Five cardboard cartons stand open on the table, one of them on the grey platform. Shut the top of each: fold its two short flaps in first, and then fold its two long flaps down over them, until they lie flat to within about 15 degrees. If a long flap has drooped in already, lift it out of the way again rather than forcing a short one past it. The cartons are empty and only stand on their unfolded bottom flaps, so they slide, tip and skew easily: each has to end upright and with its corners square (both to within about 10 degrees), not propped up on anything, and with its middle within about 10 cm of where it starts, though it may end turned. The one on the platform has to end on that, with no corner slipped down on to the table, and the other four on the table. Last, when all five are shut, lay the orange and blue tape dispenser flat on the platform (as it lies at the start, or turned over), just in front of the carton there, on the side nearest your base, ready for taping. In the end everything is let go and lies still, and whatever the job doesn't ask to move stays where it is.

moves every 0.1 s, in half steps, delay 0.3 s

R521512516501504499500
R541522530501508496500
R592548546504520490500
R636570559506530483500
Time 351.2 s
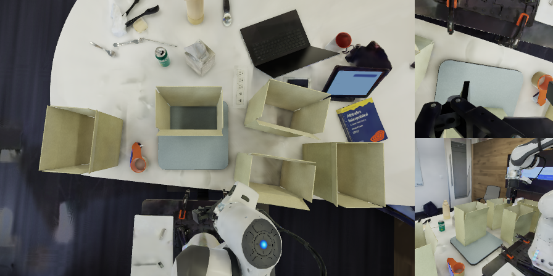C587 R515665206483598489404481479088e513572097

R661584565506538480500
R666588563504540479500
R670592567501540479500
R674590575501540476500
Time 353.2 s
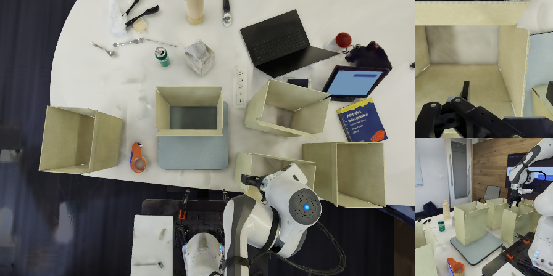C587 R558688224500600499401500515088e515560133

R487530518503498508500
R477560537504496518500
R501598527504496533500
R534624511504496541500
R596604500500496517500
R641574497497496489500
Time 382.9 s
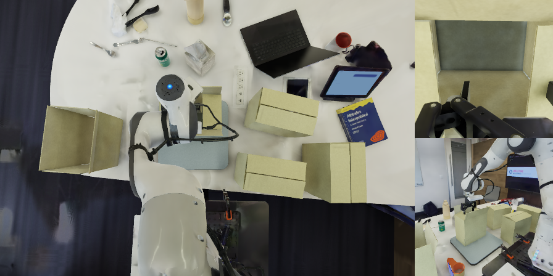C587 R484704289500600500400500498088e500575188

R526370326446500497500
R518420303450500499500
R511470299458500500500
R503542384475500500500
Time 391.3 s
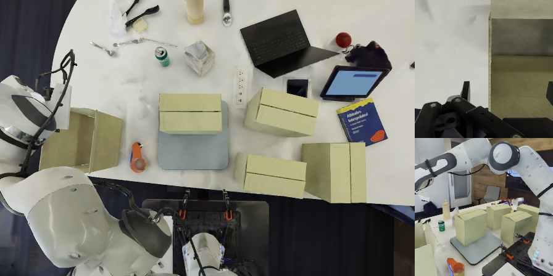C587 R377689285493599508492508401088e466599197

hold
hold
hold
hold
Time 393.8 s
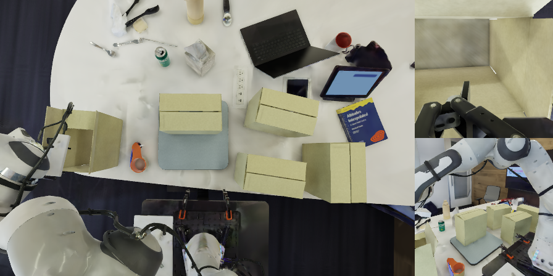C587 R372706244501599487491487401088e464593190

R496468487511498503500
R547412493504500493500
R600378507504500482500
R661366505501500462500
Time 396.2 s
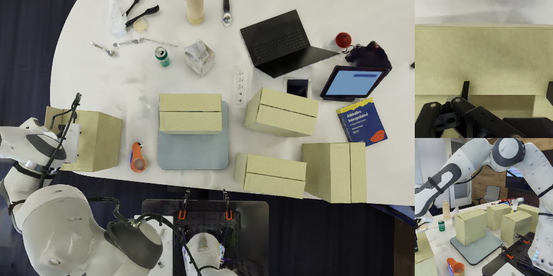C587 R371708256499600501492501400088e464596192

R339478517503498554500
R434558496501498530500
R521610482499496513500
R583594487497496497500
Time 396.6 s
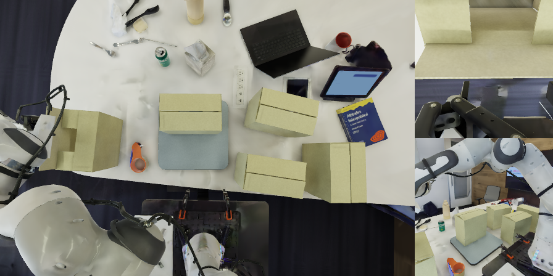C587 R348688261467594503491500400088e465597194

R616552494497496486500
R613538494500498466500
R607544486501498448500
R575554484503498438500
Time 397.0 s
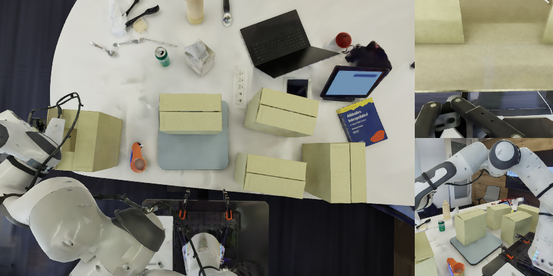C587 R351703260465594501491498400088e463600196

R538560490504500439500
R504542501506500463500
R487532513506500486500
R492492517
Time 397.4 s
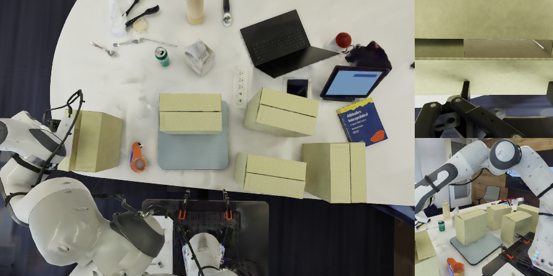C587 R364710258492600499493499400088e462601194

R500454517503498497500
R549436498501516499500
R595432476503532500500
R653454449503558500500
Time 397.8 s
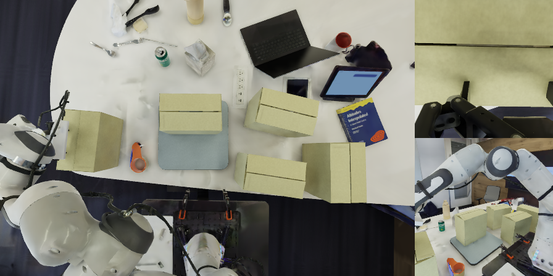C587 R362712259497600501493500400088e458604193

R695476426503578503500
R716498413503588506500
R726512403503592506500
R726528400504596507500
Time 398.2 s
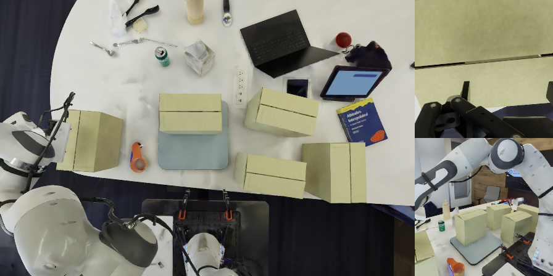C587 R373705258498600503471502404088e463594189

R719536399504598507500
R698560406504600510500
R679580413506600511500
R606624445507602510500
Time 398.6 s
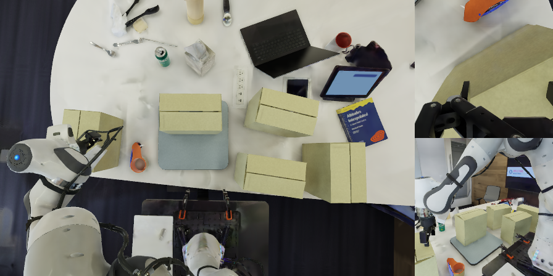C587 R401711248499600506431504428088e473579181

R538660476507602510500
R503640492507580507500
R496616499506558506500
R503568508504536504500
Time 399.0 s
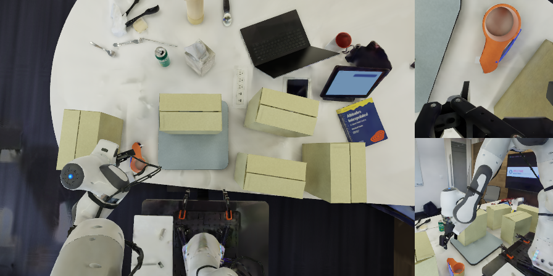C587 R419726240499600509404502471088e473577178

R509528517506522503500
R511500520506514503500
R511490517506510503500
R511490511503508503500
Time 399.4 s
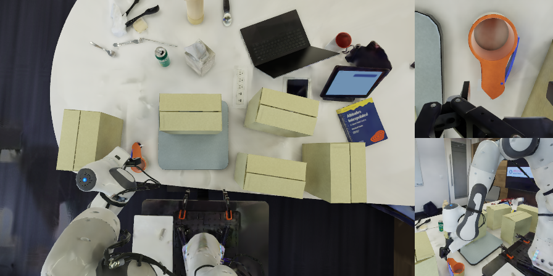C587 R417742237501600510400501492088e464585181

R513492507503506503500
R513494504
R510496499
R510496493
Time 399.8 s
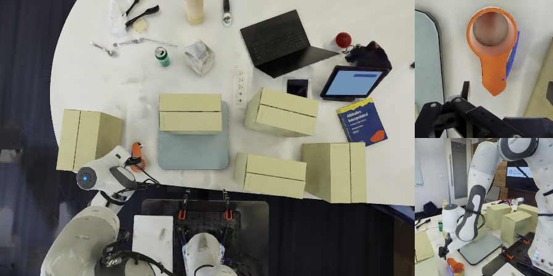C587 R417741240500599511400501495088e463586181

R507496493
R506496494
R503494497
R501494499
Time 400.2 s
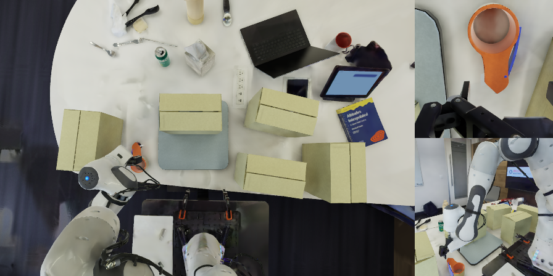C587 R418741240500599512400500497088e463586181

R501496499
hold
hold
hold
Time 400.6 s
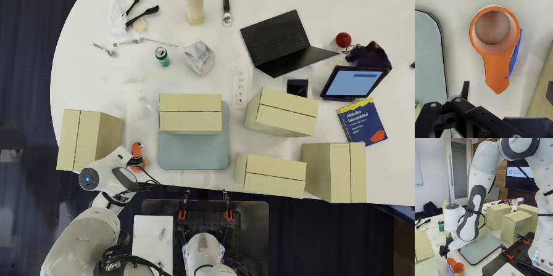C587 R419740239500599512400500496088e463586180

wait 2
R497530503
R493558504500498500500
R492610509
R487654513500496500500
R486662520
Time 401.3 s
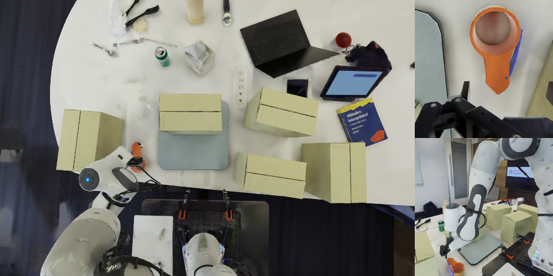C587 R419741239500599512400500496088e462588181

R482656524
R482622524
R479590521
R479556518
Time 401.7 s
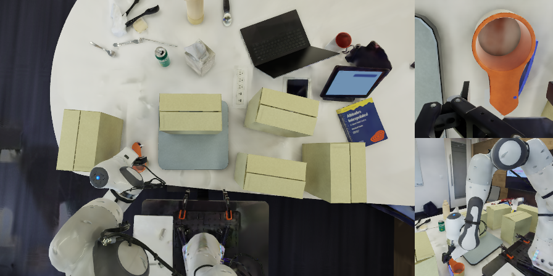C587 R420759239501599512400502494088e456598186

R479534513
R479522510
R482518507
R486518506
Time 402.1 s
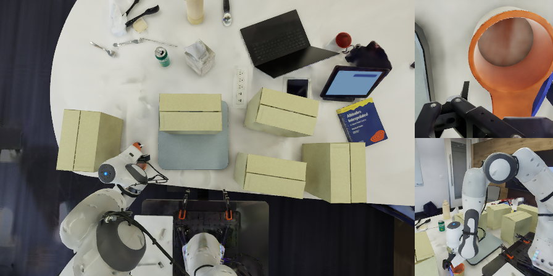C587 R420768241501599512400502494088e452607190

R487518504
R490518504
R493514504
R496508501
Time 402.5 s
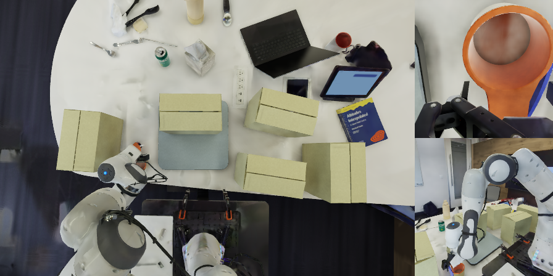C587 R419768241500599512400501494088e452608190

R497504500
hold
hold
R501496499
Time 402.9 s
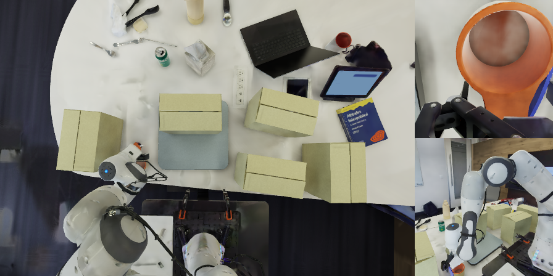C587 R418771242500599512400500494088e452610191

R501496499
R501496499
R501496499
R501496499
R501496499
R501496499
R501496499500500500460
R501496499500500500460
R501496499500500500460
R501496499500500500460
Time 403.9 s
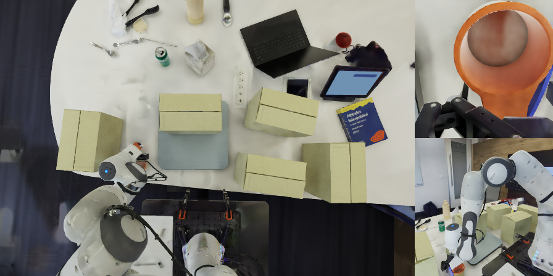C587 R418771242499599512400500494084e452610192

R501496499500500500460
R503496497500500500460
R503496497500500500460
R503496497
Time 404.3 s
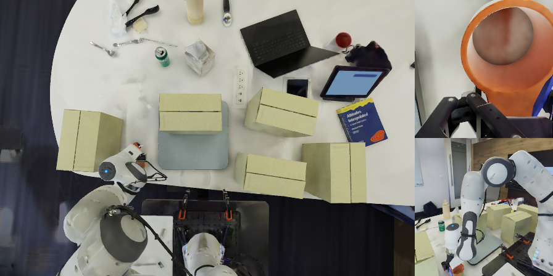C587 R418771242499599512400500494064e452610192

R501496499
hold
hold
R501472499
R501448496
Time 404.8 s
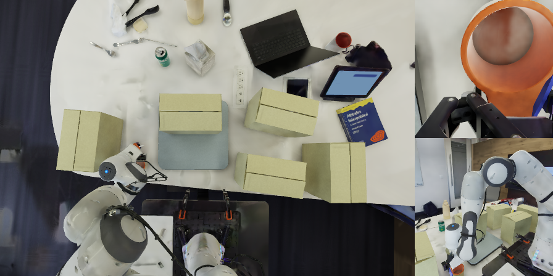C587 R418770242499599512400500494064e452609191

R547416496
R592394493
R648406493
R684424494
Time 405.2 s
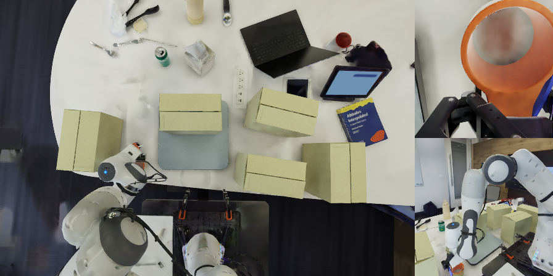C587 R418766242498599513400499494064e455605191

R699458490
R698482485
R687496497
R675502511
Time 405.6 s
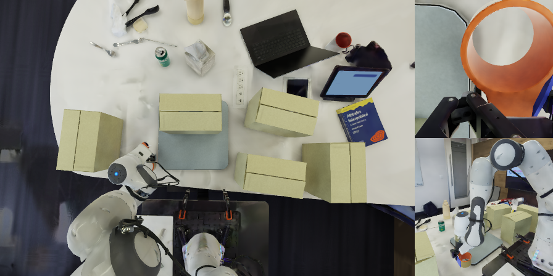C587 R441754242499599512400500495064e466594192

R671500541
R674498566
R646524560
R615552549
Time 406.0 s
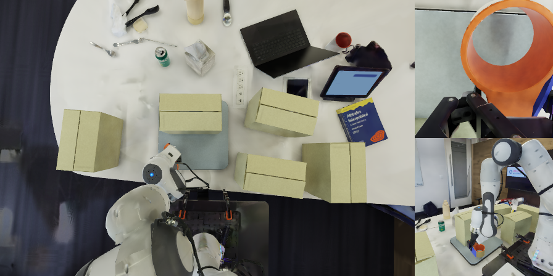C587 R470755242500599512400501495064e481591198

R550560527
R497566514
R473554510
R473540513
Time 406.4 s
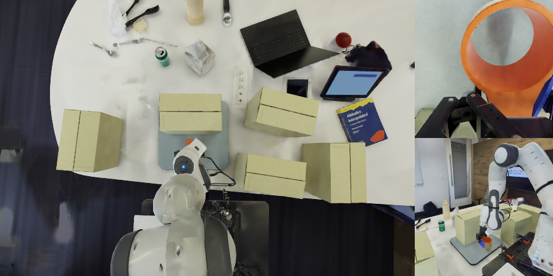C587 R493756249500599512400501496064e494592205

R483528517
R492520520
R493518518
R494518517
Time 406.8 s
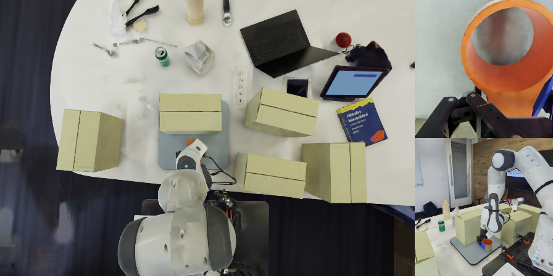C587 R490761248499599511400500494064e495596208

R496518513
R496514507
R496510504
R496502501
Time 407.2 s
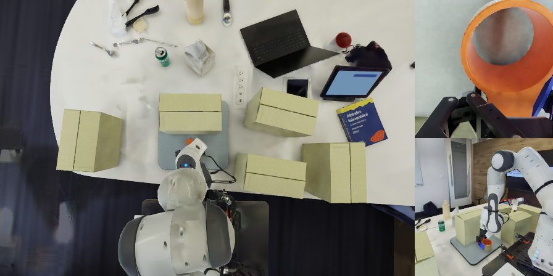C587 R490762249499599512400500493064e494597209

hold
R500496500
R501494499
R501494499
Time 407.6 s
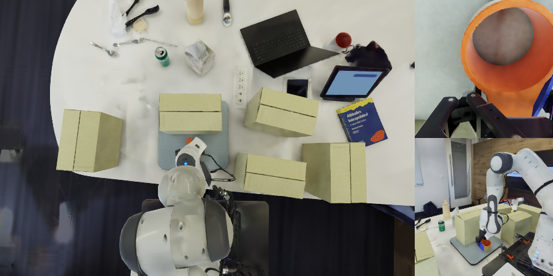C587 R490764250499599512400500494064e494599210

R501496499
R501496499
R501496499
R501496499
R501496499
R501496499500500500524
R501496499500500500524
R501496499500500500524
R503496497500500500516
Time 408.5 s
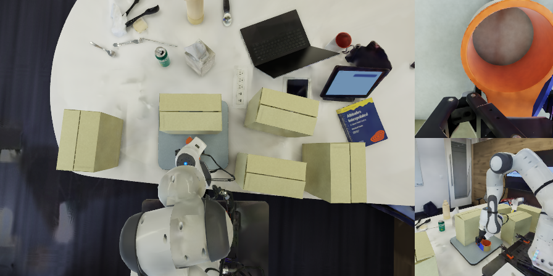C587 R489764250499599512400500494064e494599210

R503498494499500499507
R503500494
R503500494
R503500497
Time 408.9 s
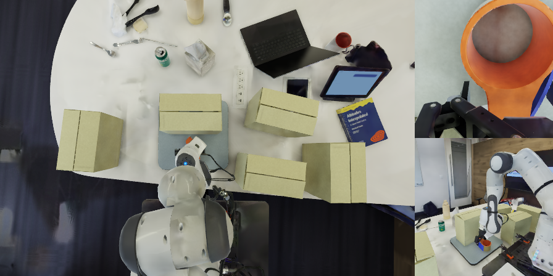C587 R489763251499599512400500494088e494599209

hold
hold
hold
hold
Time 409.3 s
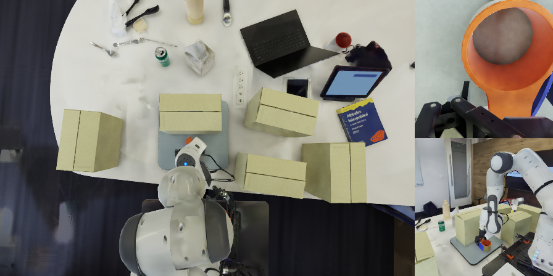C587 R490763250499599512400500494088e494598209

R501472493
R503442489
R503376455
R503316421
R503330421
R501364431
R504418453
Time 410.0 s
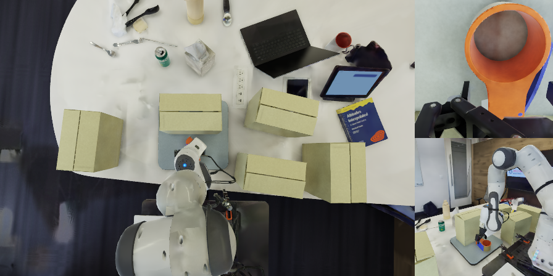C587 R490753247500599512400500494088e496589202

R504464473
R506490489
R504502499
R504504504
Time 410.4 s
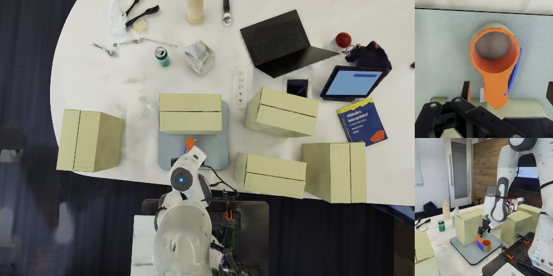C587 R489735239499599512400500495088e499574186

R503504506
R503504506
R503504506
R503504506
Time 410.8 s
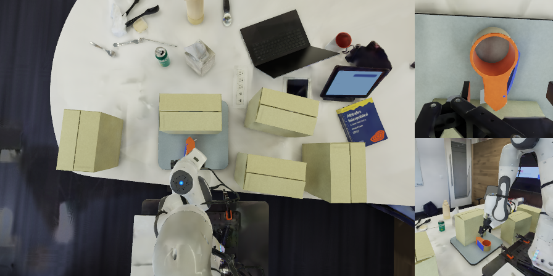C587 R490735238499599512400500495088e500573185

R503504506
R500504506
R500504506
R500504506
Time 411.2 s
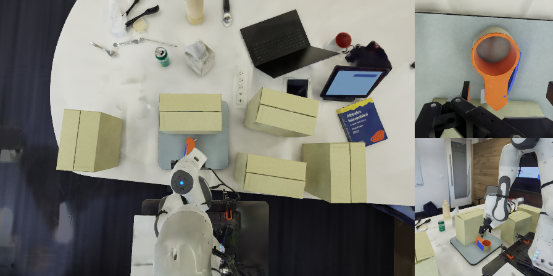C587 R490735238499599512400500494088e500573185

R500504503
hold
hold
hold
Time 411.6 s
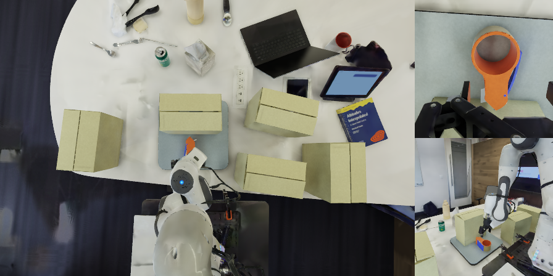C587 R490735239500599512400500494088e500573185

hold
hold
hold
hold
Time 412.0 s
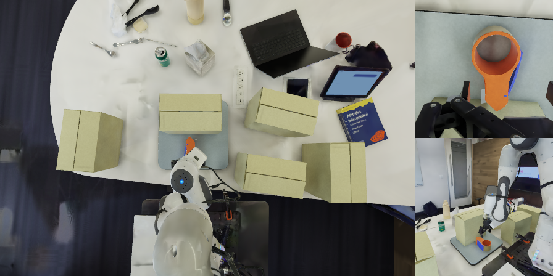C587 R490736239500599512400500494088e499573186

hold
hold
hold
hold
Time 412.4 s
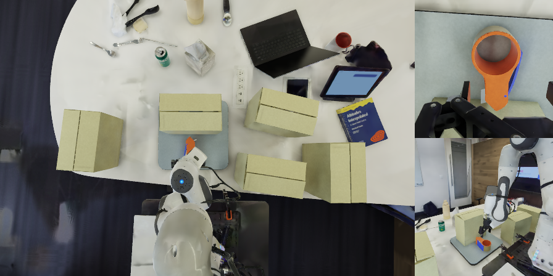C587 R490736239500599512400500494088e499573186

hold
hold
hold
hold
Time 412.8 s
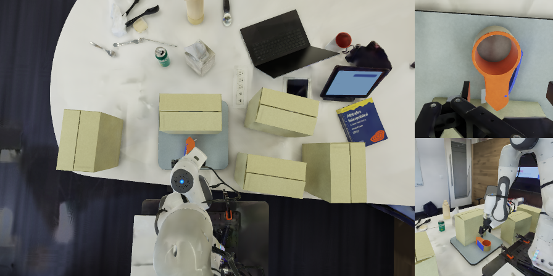C587 R490736239500599512400500494088e500573186

done
